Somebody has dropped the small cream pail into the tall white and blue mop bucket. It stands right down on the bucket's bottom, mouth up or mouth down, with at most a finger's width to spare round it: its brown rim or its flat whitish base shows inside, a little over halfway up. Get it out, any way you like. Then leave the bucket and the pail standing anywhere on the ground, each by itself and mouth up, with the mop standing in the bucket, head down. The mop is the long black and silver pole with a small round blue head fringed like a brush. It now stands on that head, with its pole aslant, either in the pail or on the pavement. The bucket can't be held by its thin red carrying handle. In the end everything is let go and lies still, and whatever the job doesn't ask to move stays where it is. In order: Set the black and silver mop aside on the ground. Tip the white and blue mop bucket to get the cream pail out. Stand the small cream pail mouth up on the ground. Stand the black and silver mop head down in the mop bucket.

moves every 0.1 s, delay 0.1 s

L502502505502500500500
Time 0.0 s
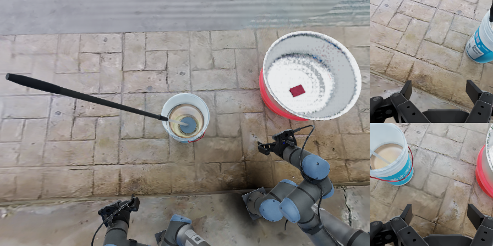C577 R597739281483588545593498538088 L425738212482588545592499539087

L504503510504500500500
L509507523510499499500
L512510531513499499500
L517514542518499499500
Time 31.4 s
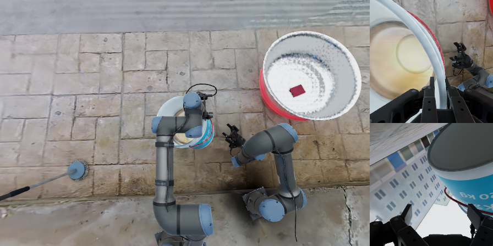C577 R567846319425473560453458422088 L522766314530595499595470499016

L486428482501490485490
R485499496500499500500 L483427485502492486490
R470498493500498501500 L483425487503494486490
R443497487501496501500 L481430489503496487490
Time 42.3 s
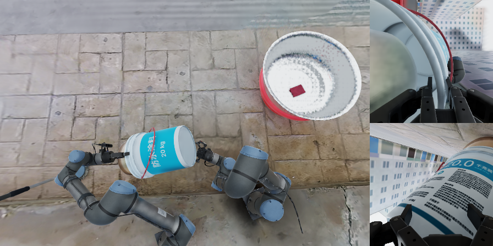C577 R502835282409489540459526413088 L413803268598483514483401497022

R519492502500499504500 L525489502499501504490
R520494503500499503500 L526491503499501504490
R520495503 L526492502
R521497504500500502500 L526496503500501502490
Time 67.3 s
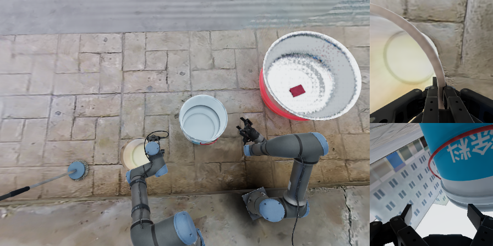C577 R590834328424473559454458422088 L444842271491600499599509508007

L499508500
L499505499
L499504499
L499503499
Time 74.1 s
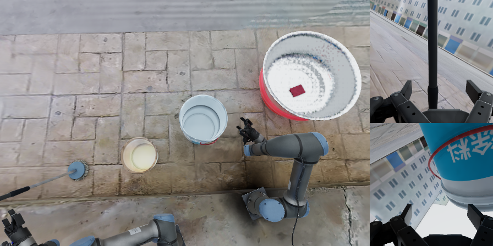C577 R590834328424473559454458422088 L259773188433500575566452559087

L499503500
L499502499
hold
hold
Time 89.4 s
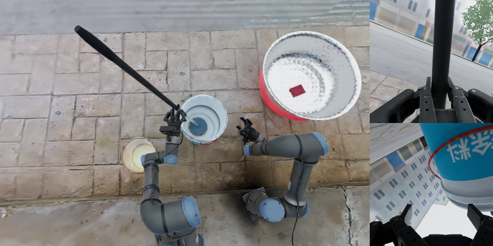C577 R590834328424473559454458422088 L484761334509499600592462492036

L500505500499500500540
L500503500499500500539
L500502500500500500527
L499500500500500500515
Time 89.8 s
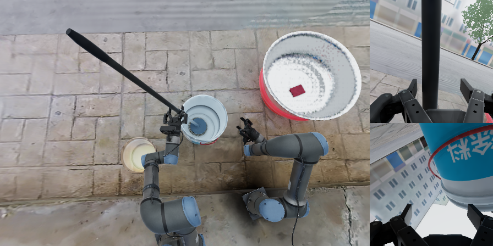C577 R590834328424473559454458422088 L484762334509500600592462492084

hold
hold
hold
hold
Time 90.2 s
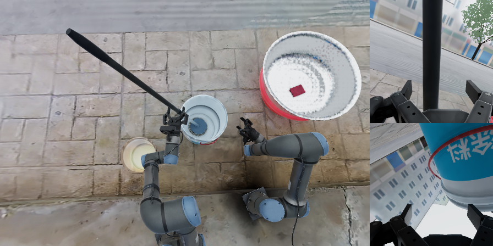C577 R590834328424473559454458422088 L484762334509500600592462492087

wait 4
L498501498
L496502495
L493502481
L492502470
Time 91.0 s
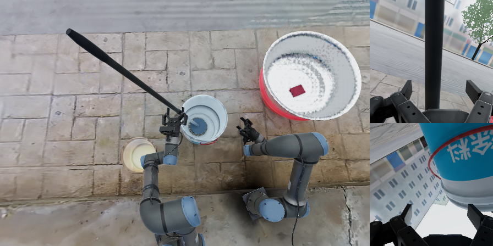C577 R590834328424473559454458422088 L482762330509500600592462492087

L493501454
L495501448
L496500444
L495500447
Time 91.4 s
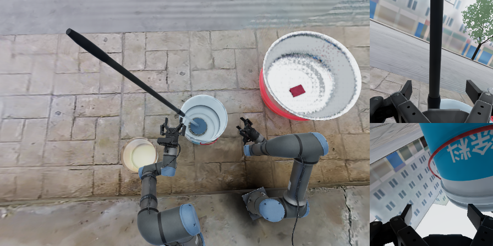C577 R590834328424473559454458422088 L480763311509500600592462492087

L496500460
L498500472
L499500488
L500500495
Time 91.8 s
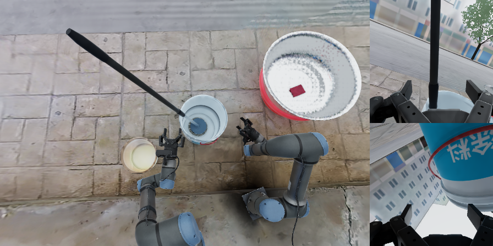C577 R590834328424473559454458422088 L479762302509500600592462492087

hold
hold
hold
hold
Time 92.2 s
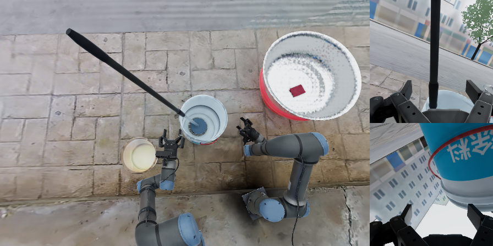C577 R590834328424473559454458422088 L479762302509500600592462492087

hold
hold
hold
hold
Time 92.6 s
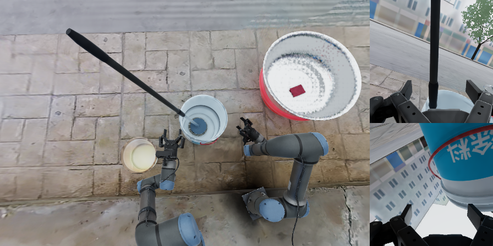C577 R590834328424473559454458422088 L479762302509500600592462492087

hold
hold
hold
hold
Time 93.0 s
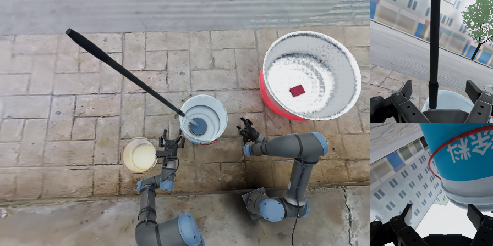C577 R590834328424473559454458422088 L479762302509500600592462492087

done
